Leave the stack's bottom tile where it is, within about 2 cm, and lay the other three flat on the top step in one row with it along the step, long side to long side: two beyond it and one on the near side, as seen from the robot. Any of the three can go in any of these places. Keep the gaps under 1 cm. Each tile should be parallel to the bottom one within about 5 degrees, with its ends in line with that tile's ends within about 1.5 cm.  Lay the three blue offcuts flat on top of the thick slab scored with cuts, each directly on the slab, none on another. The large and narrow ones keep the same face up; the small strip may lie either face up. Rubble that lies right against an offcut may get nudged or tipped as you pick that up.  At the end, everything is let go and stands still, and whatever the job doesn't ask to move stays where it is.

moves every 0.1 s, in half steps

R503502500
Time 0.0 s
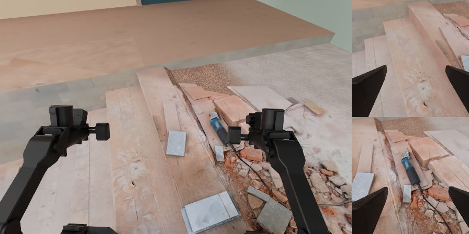C547 R565636360501563577600502497087 L414634366502562579600499497086

R507510499496498495500
R513522500492494491500
R518532501490492488500
R526544500486490486500
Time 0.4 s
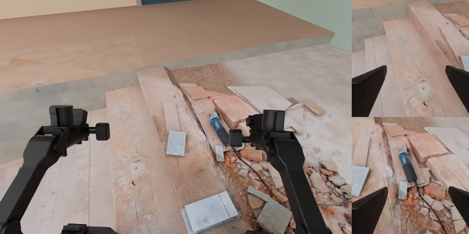C547 R568640360503567574600495501087 L414634366502562579600499497086

R532552498482488484500
R537558495479486481500
R541564493478482479500
R544570488477480480500
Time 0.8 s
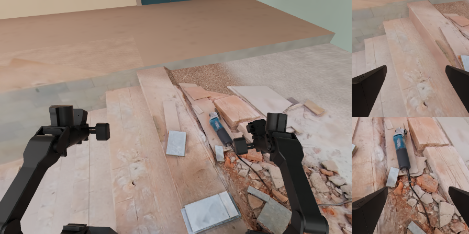C547 R576652359504577564598483513087 L414634366502562579600499497086

R546574481473476483500
R547578475472474484500
R546578471473472486500
R546578465474472487500
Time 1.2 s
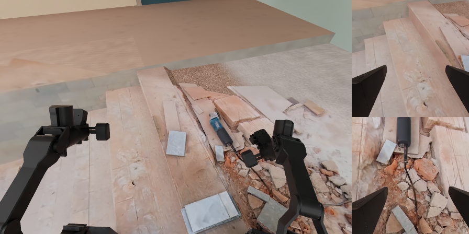C547 R585668354502587550591478534087 L414634366502562579600499497086

R543576460475470492500
R539576456476468496500
R534574452477468500500
R530570451480468501500
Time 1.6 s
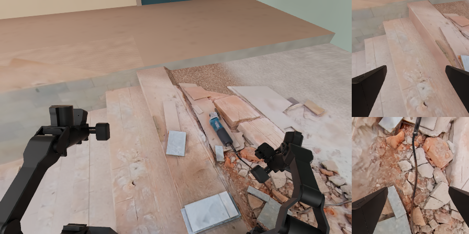C547 R593682345495593535581483557087 L414634366502562579600499497086

R524566450483468504500
R520558448487470506500
R514552450489472509500
R511548453492474509500
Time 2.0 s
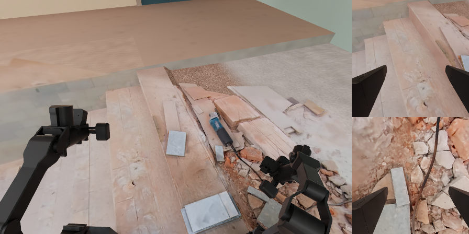C547 R597694335484595525568492573087 L413634366502562579600499498086

R506542457495476509500
R503536462496478508500
R501530466498480510500
R499526470499484508500
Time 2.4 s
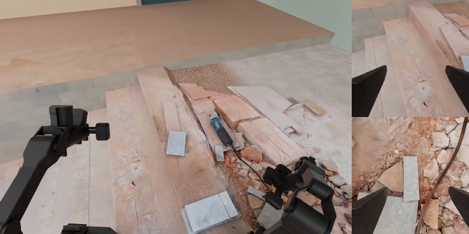C547 R597700328476595520558497582087 L413634366502562579600499498086

R498518476501488507500
R498514481499492506500
R500506490
R499502496
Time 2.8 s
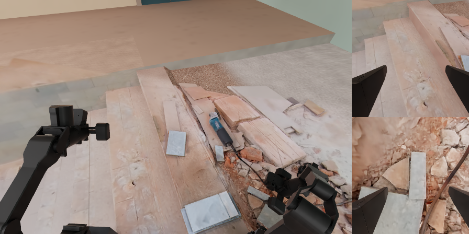C547 R597703324471594519553499585087 L413634366502562579600499498086

hold
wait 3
R495512504500500500494
R492522509500502500494
R490526510500504500488
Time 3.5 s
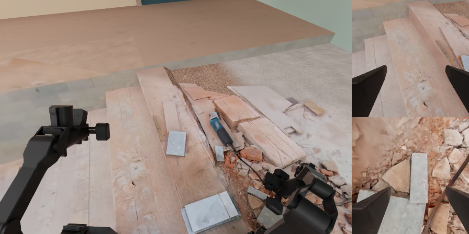C547 R596705325471594519553499585076 L413634366502562579600499498086

R492526512500506500488
R492526512500506500488
R493522508500504500490
R495522507500502500488
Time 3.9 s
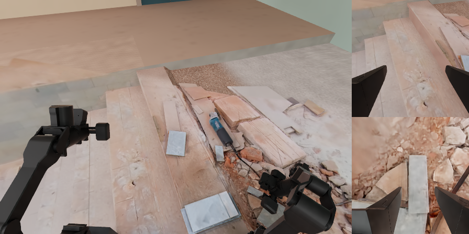C547 R595710327471594520556500583050 L413634366502562579600499498086

R494526505
R493524508
R494520505
R495518504
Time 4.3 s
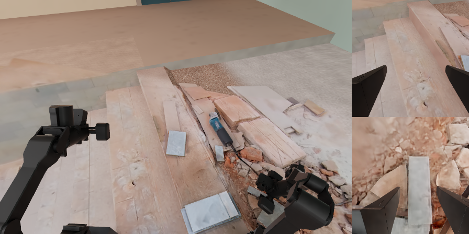C547 R593715328471594520556500583052 L413634366502562579600499498086

R497512503502500499494
R498504501500500500494
R500500500500500500488
R500500500500500500488
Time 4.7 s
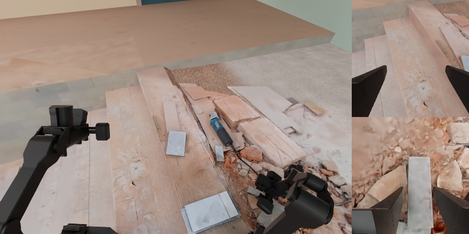C547 R593716328472594520556499583042 L413634366502562579600499498086

R500500500500500500494
R500500500500500500488
R501500502500500500488
R500500500500500500488
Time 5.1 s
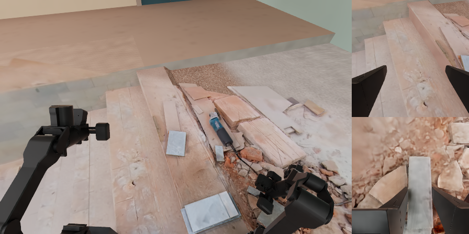C547 R593716328471594520556500583029 L413634366502562579600499498086

R500500500500500500488
R499500498500500500494
R501500502500500500494
R500480500500500500494
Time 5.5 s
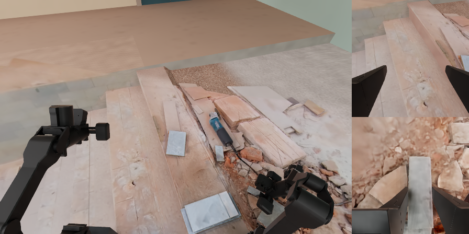C547 R593715328472594520556499583028 L413634366502562579600499498086

R501458502502500499504
R504428505
R506408508
R512398518
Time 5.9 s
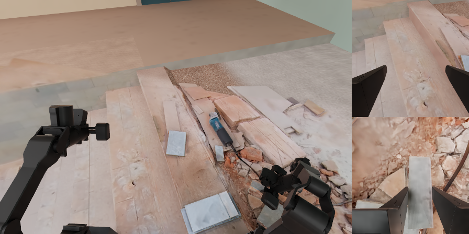C547 R594701329472594520556499583028 L413634366502562579600499498086

R517398525
R514438520
R504480505
hold
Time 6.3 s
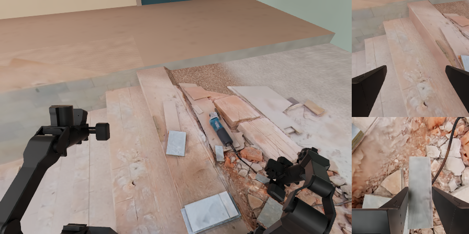C547 R596691332472594520556499583028 L413634366502562579600499498086

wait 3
R501500502
R505498506499504498500
R510500510497510500500
R518500513496518498500
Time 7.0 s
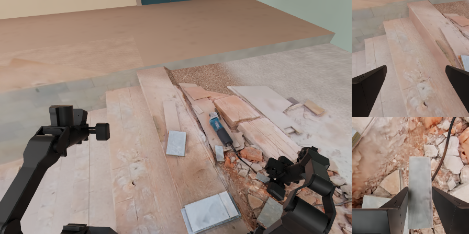C547 R597691333473594520560500580028 L413634366502562579600499498086

R522502518493522498500
R529502523492526496500
R533504528492530496500
R538502531492534496500
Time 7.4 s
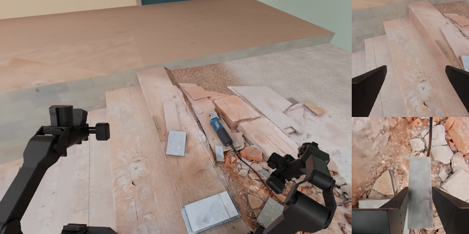C547 R603691338479596520574503567028 L413634366502562579600499498086

R540502534492538496500
R542504536493542495500
R546506538493546495500
R548506541496548495500
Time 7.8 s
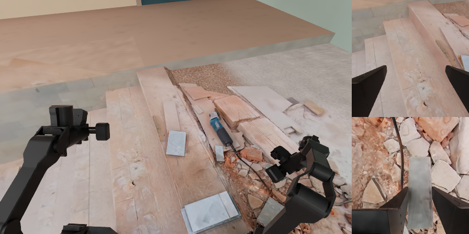C547 R611693345488597519590503542028 L413634366502562579600499498086

R549506542496550495500
R549506545498550494500
R548508546498552494500
R548508546499554496500
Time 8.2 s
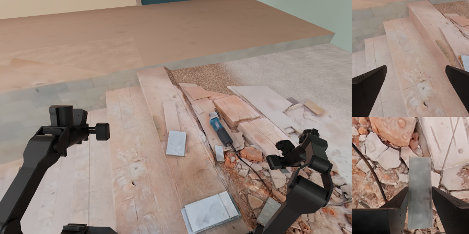C547 R621695354498598519600500508028 L413634366502562579600499498086

R548508546502554496500
R548508544503554495500
R545510543506554495500
R542510543506552495500
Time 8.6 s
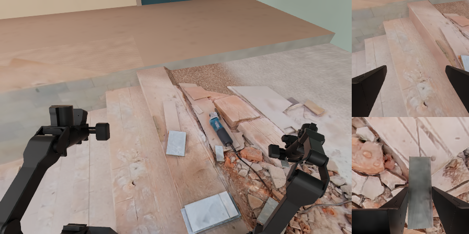C547 R630697363509598520596497471028 L413634366502562579600499498086

R541510541507550497500
R538510541507548497500
R537510537509546495500
R533508535510544497500
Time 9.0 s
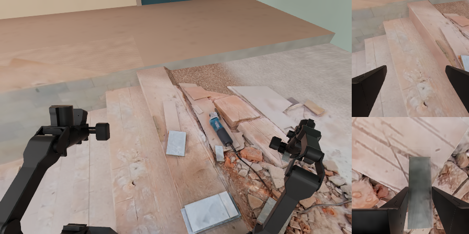C547 R636699370517596520583496445028 L413634366502562579600499498086

R529508530510540497500
R525510528509534498500
R523508525509530498500
R519504523509526498500
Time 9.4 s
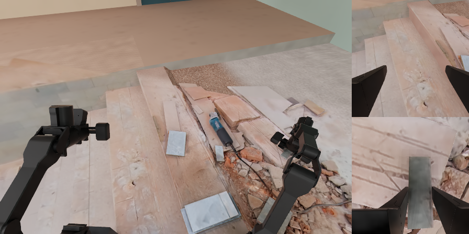C547 R642701376525595521566499425029 L413634366502562579600499498086

R516504513506520498500
R512502511506514498500
R506502508503508497500
R504502502
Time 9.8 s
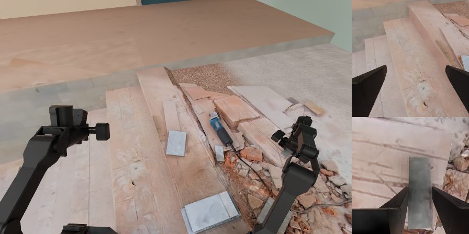C547 R644702378528594521559501419029 L413634366502562579600499498086

hold
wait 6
R500502500
R500508500
R502510499
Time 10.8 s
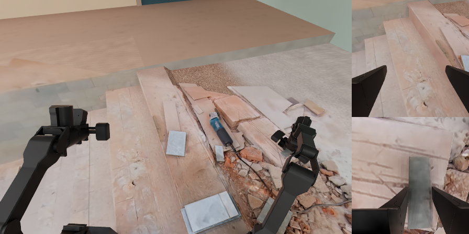C547 R644703378528594521558500419029 L413634366502562579600499498086

R500508500
R500508500
R500512500
R500510500
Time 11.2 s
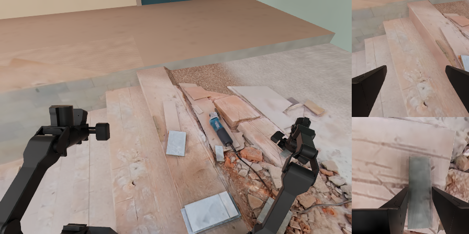C547 R644704378528594521558500419029 L413634366502562579600499498086

R500510500
R500510500
R500510500
R500510500
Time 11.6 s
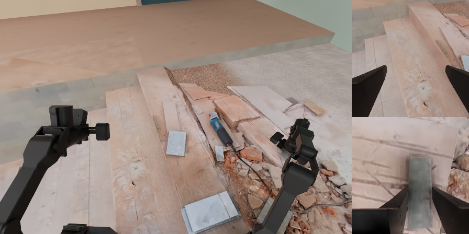C547 R644706378528594521558500419029 L413634366502562579600499498086

R500510500
R500510500
R500510500
R501508502
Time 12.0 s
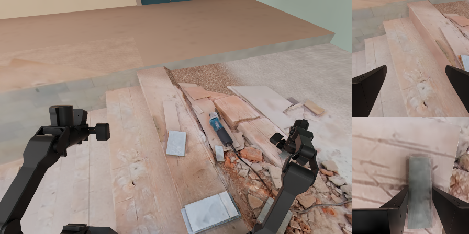C547 R644707379529593521558500419029 L413634366502562579600499498086

R500510500
R500500500
R500500500
hold
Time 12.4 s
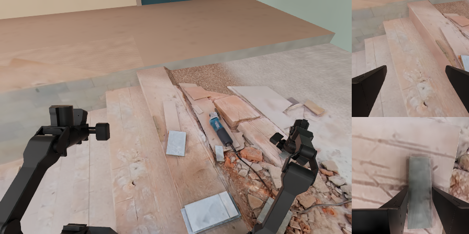C547 R644707379529593521558500419029 L413634366502562579600499498086

hold
R499504498500500500522
R500502500500500500522
R502504499500500500514
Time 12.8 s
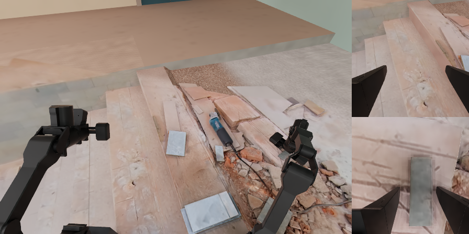C547 R644707379529593522559501419051 L413634366502562579600499498086

hold
hold
hold
hold
R497482497
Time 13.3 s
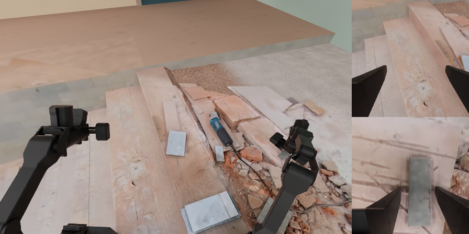C547 R644707379529593521559501419048 L413634366502562579600499498086

R495462494
R487438484500500500494
R480424475502500499494
R475422469
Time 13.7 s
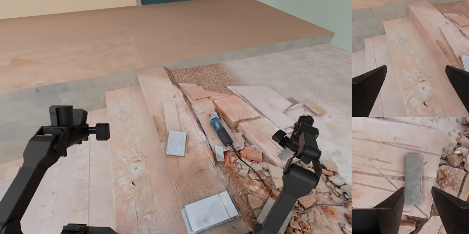C547 R642696374529594521558500419041 L413634366502562579600499498086

R473426470
R472424471
R472424469
R485454481
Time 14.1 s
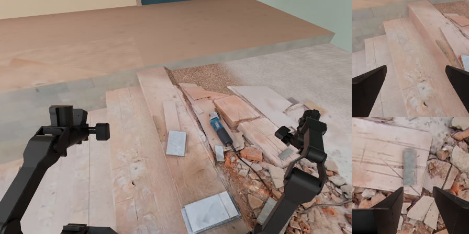C547 R637682369529593521558500419041 L413634366502562579600499498086

R493482495
hold
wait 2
R498496501
hold
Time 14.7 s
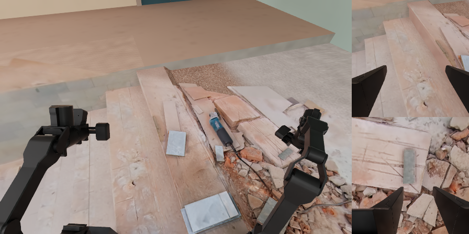C547 R637681368529593521558500419041 L413634366502562579600499498086

hold
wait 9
R489514493495500504500
R460550466479504512500
R418586427458506521500
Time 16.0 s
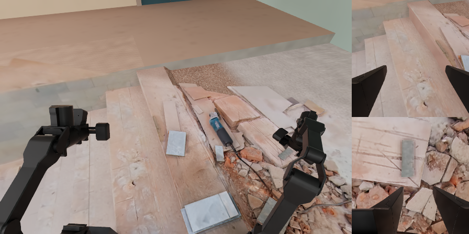C547 R631686364524596512557496418041 L413634366502562579600499498086

R386608387438508525500
R371604352425506525500
R372580331418504520500
R384548324419502514500
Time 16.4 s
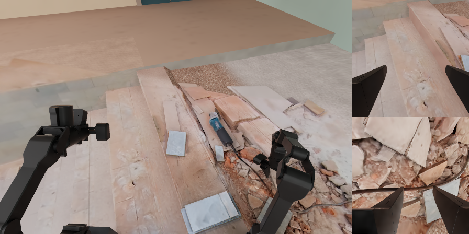C547 R606704334509592462558464427041 L413634366502562579600499498086

R406518339427498508500
R435500375443496502500
R463494422464496500500
R486494470486498501500
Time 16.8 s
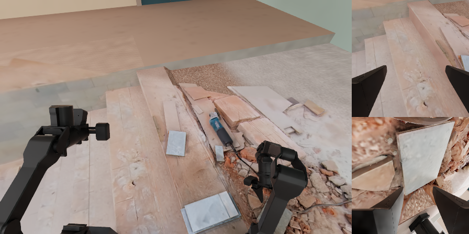C547 R594704312508574433560442444041 L413634366502562579600499498086

R498498494
hold
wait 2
R500502500
R502506499
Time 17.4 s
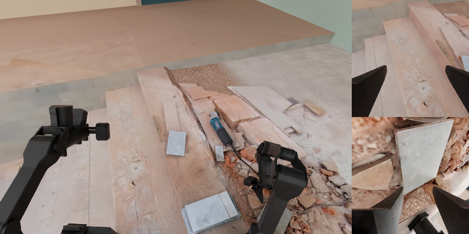C547 R594704312508573433560442445041 L413634366502562579600499498086

R502510499
R503510500
R502510499
R502508499
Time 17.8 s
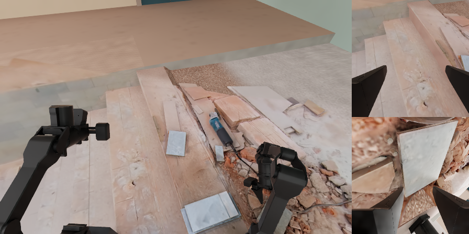C547 R595706312508573433560442445041 L413634366502562579600499498086

R503508497
R502510499
R503510500
R502510499
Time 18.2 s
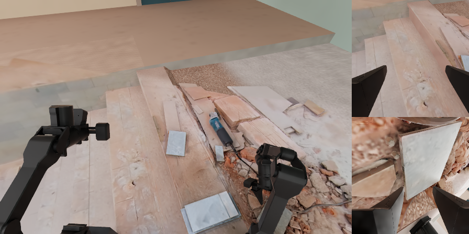C547 R595708312508573433560442445041 L413634366502562579600499498086

R503510497
R503508497
R503508500
R503510500
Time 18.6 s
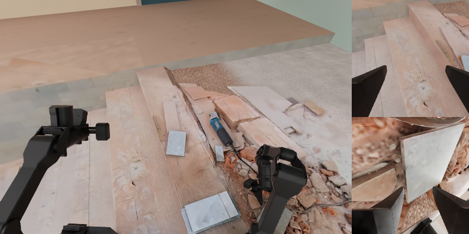C547 R595710311508573433560442445041 L413634366502562579600499498086

R503510500
R503506500
R502504499
R503506497
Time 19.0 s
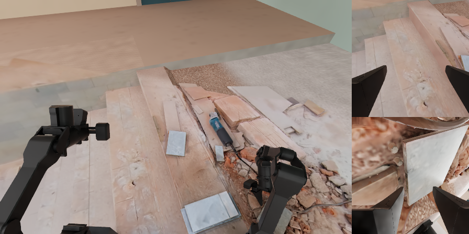C547 R596711311508573433560442445041 L413634366502562579600499498086

R502508496
R503510497
R503508497
R506506495
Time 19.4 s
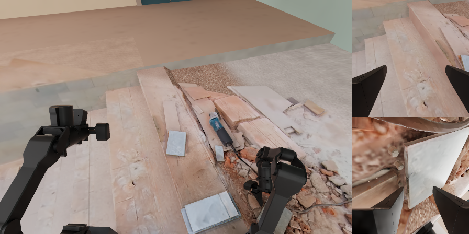C547 R596713311508573433560442445041 L413634366502562579600499498086

R508502494
R508500494
R507500492
R507500492
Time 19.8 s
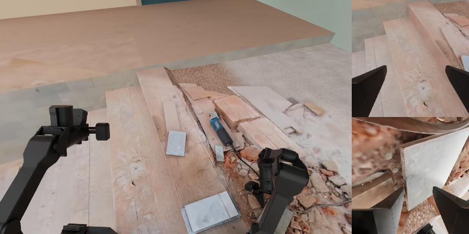C547 R598713309508573433560443444041 L413634366502562579600499498086

R508502494
R508500494
R508500494
R508500494
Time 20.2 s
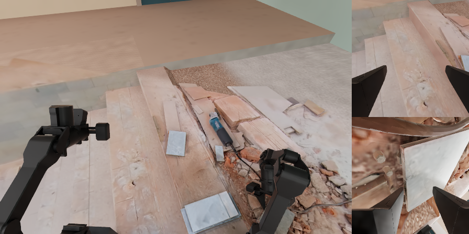C547 R599713308508574433560443444042 L413634366502562579600499498086

R508500494
R506500495
R506502495
R503506495
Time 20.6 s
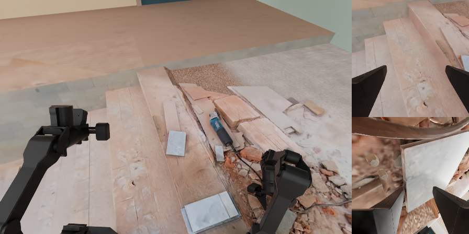C547 R600713307508574433560443444042 L413634366502562579600499498086

R505508496
R505506496
R503506495
R505506496
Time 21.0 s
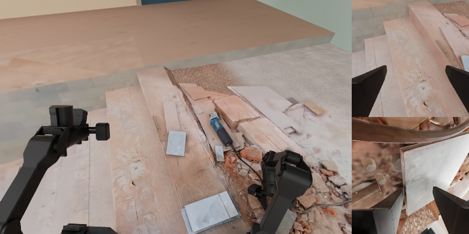C547 R601714307508574433560443444042 L413634366502562579600499498086

R506506495
R505506496
R505506496
R506506495
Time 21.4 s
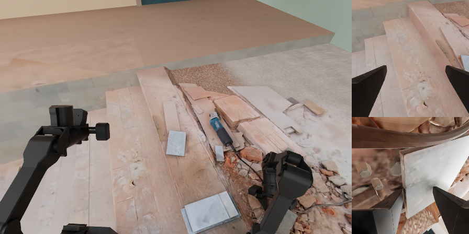C547 R601716306508574433560443444042 L413634366502562579600499498086

R506506495
R500500500
R500500500
hold
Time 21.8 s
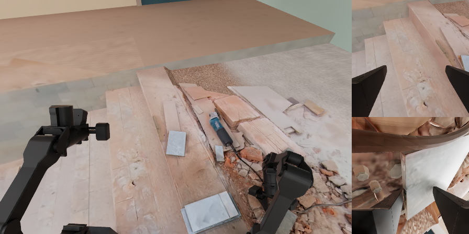C547 R602716306508574433560443445042 L413634366502562579600499498086

hold
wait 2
R502500499500500500495
R502500499500500500495
R500500500500500500490
